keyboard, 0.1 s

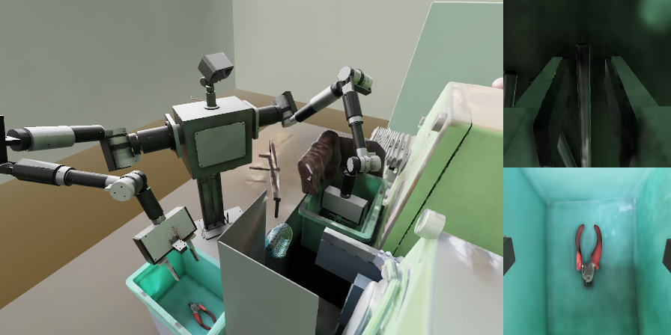R -193 650 431, 39 88 -29, -60 0 -80, 69. L 336 735 654, 3 100 -3, 75 -4 -66, 15. Base. Head 24 39. Camera 930, 0 56 83, 100 0 0

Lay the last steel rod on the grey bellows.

L> f1 x1
